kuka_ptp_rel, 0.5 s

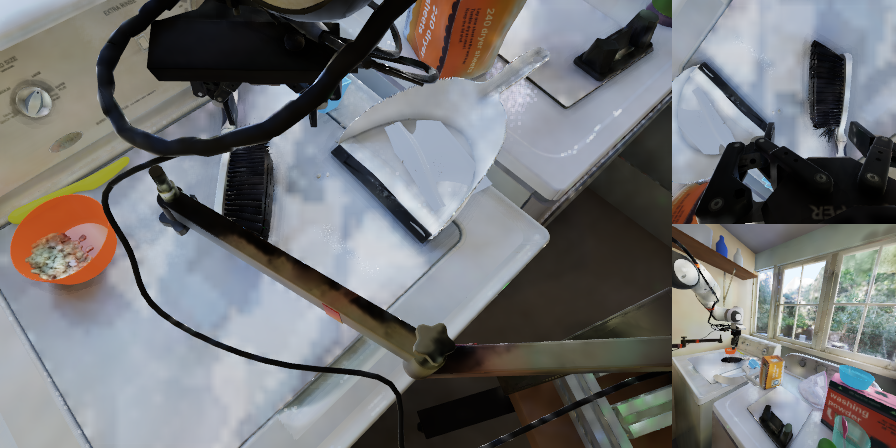R joints 48 26 6 -95 -2 119 73, 539 -395 152, 0 3 -100, 95 -32 -1, 83. Camera 566 -62 533, -13 -44 -89, -96 28 0

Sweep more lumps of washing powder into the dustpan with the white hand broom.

PTP_REL {A1 0.27, A2 0.02, A3 0.13, A4 0.00, A5 -0.07, A6 0.00, A7 -0.11}
GRIP(84.4)
